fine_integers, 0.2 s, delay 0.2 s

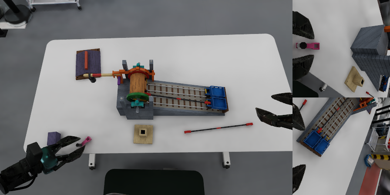R 396 -368 222, 60 43 -67, 58 -82 0, 71. L 289 295 37, 54 -62 -56, -75 -66 1, 35. Camera 146 -4 860, 39 4 -92, 2 -100 -4
39639,-36766,22243,-25406,-8106,-11267,7083,28898,29540,3650,22586,-10137,11870,3539

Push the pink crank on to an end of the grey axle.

39623,-36782,22252,-25408,-8093,-11253,7167,30339,28155,1905,22543,-10210,11970,3568
